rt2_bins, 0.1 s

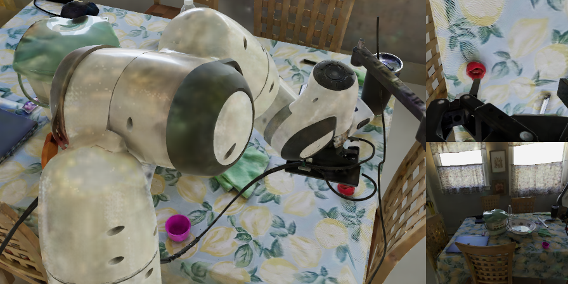R 274 -549 146, 15 -22 -96, 72 69 -5, 88. Camera -213 -7 966, 60 -33 -73, -49 -87 -1

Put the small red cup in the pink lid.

0 127 116 119 129 126 123 0
